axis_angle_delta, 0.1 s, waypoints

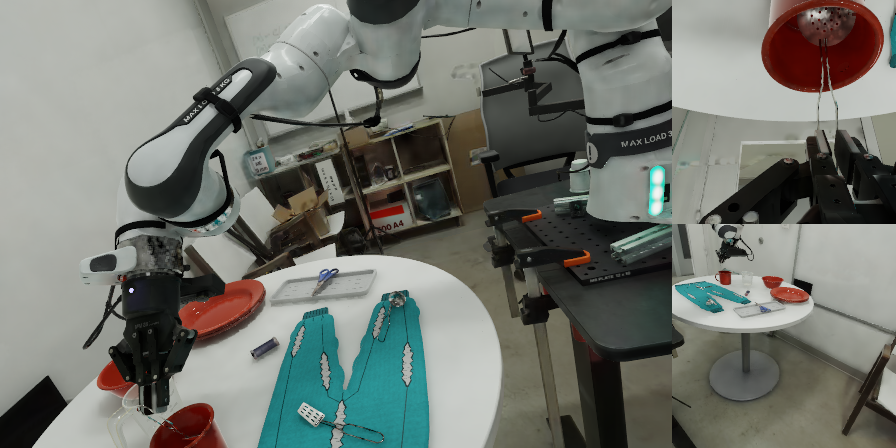R 732 313 149, 0 61 -80, -100 2 2, 13. Camera 346 679 439, 21 -93 -30, -95 -11 -30

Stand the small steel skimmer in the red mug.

position: 0.5 0.5 -0.4; rotation: -0.27 -0.47 0.84 2.9; gripper: 0.0
